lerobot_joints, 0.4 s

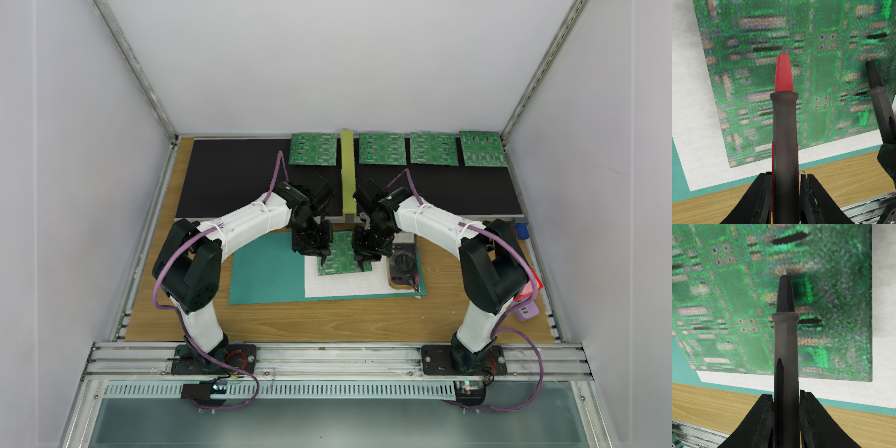R joints 37 102 72 -52 -19 43, 244 -55 83, -10 33 -94, -11 -94 -32, 12. L joints -38 102 77 -55 17 -45, 253 39 99, -6 -34 -94, 10 -94 33, 12. Camera -164 7 950, 51 0 -86, 0 -100 0
{"right_j1.pos": 36.7, "right_j2.pos": 101.6, "right_j3.pos": 71.6, "right_j4.pos": -52.5, "right_j5.pos": -18.7, "right_j6.pos": 43.5, "right_grip.pos": 14, "left_j1.pos": -38.4, "left_j2.pos": 102.3, "left_j3.pos": 77.0, "left_j4.pos": -54.8, "left_j5.pos": 17.2, "left_j6.pos": -45.3, "left_grip.pos": 13}

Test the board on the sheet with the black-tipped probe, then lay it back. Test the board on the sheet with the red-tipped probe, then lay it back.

{"right_j1.pos": 36.8, "right_j2.pos": 101.0, "right_j3.pos": 69.8, "right_j4.pos": -51.1, "right_j5.pos": -19.2, "right_j6.pos": 43.6, "right_grip.pos": 0, "left_j1.pos": -39.2, "left_j2.pos": 104.0, "left_j3.pos": 75.0, "left_j4.pos": -53.2, "left_j5.pos": 17.6, "left_j6.pos": -46.1, "left_grip.pos": 0}
